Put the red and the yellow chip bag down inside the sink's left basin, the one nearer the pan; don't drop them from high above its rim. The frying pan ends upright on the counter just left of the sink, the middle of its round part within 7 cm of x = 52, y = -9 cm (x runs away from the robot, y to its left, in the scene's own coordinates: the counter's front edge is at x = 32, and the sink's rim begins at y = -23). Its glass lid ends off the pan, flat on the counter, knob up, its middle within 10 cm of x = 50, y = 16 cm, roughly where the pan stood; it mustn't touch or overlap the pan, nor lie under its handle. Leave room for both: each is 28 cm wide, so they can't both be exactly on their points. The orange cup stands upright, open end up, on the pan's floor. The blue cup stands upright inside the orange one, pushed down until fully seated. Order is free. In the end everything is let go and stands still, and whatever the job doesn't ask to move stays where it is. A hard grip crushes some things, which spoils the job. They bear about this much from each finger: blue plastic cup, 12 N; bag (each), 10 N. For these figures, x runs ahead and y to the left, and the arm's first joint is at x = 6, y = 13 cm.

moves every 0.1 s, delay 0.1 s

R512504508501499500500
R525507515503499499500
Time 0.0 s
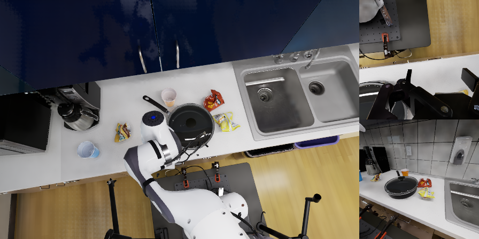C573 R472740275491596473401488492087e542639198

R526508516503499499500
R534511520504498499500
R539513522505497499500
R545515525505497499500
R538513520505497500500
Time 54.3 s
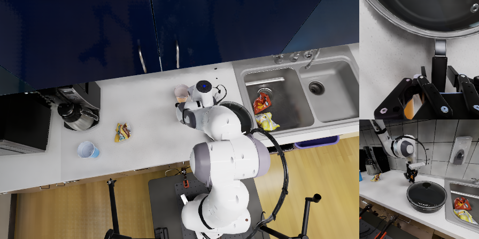C573 R527793353500600502469502405051e537648266

R502508494
R502508496
R502506499
R502505501
R502504502
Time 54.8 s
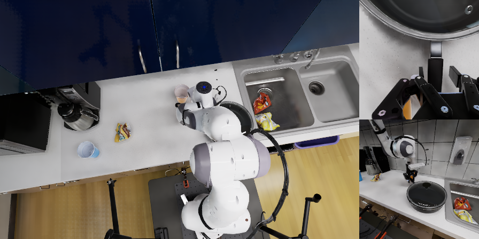C573 R527794351500600500469500405051e536648266

R502502503
R502501503
R502486504
R501471503
R503450501
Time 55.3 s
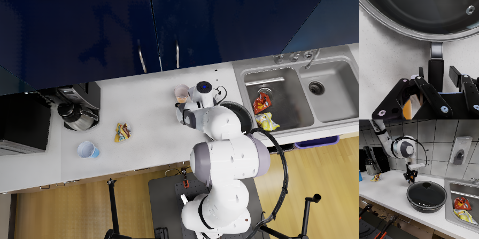C573 R527794351500600500468500405051e537648266

R505432498
R520427490501498500537
R534430482501497500537
R545451477501497500534
R550472473501498500524
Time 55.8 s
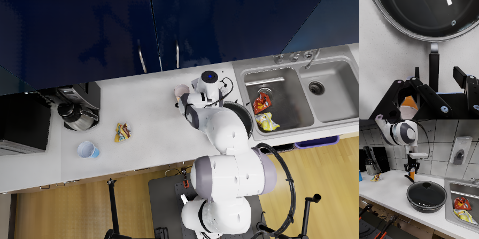C573 R534772352500600500467500406073e537642254

R550488471501498500515
R533496477500497500505
R531498478500497500500
R532497480501497500500
R539496478501497501500
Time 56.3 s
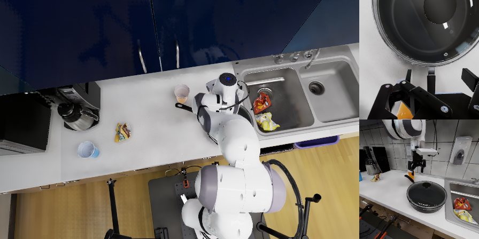C573 R549770346500600499467499406088e540639248

R531495482502497501500
R532495482502497500500
R529495483502497500500
R527495484502497500500
R526496485502497500500
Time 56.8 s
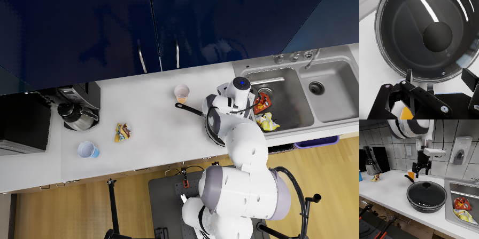C573 R563770341500600498467498406088e542639245

R521496487502497500500
R517496488502497500500
R513496490502497500500
R511495491502498500500
R510495491502498500500
